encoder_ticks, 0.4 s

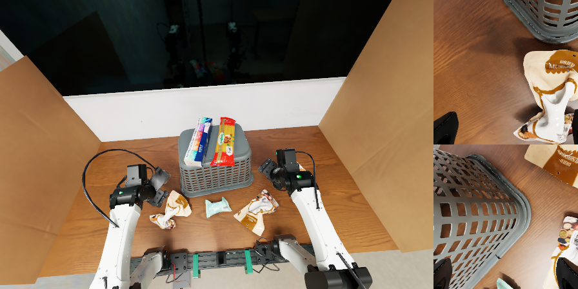R joints 0 63 62 -53 -4 49, 287 -239 240, 59 8 -80, -57 -66 -48, 75. L joints 2 63 61 -61 3 40, 259 255 218, 48 -2 -88, -54 -80 -28, 78. Camera -63 2 894, 63 -3 -77, -9 -100 -3
2053,2762,2754,1444,1997,2602,75,2071,2766,2740,1357,2087,2503,78

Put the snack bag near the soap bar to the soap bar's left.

2053,2762,2754,1444,1997,2602,75,2075,2756,2756,1361,2080,2502,79
